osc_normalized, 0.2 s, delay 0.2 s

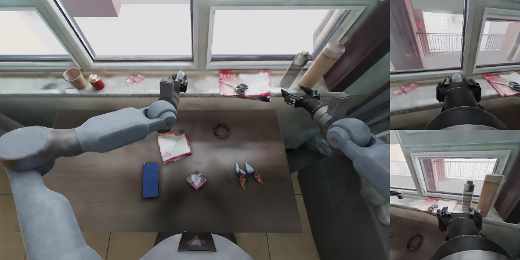R 630 -386 280, 89 17 -43, 19 -98 0, 81. L 729 68 246, 91 -15 -39, -16 -99 0, 37. Camera 150 0 906, 43 1 -91, 0 -100 -1

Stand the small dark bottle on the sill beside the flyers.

[0.019, -0.052, 0.044, -0.002, -0.010, -0.011, -0.55, 0.042, -0.126, -0.012, 0.000, 0.000, -0.004, 0.43]
